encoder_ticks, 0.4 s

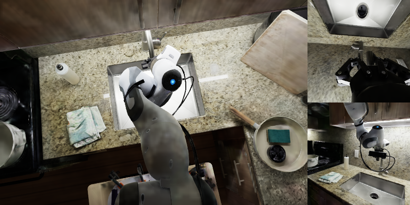R joints -44 15 35 -126 31 174 -47, 673 -140 237, 60 5 -80, -8 100 0, 46. Camera 276 -63 1115, 21 -4 -98, -18 -98 0
1545,2221,2442,620,2405,4028,1516,46

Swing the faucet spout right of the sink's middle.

1419,2316,2485,756,2404,3887,1311,46
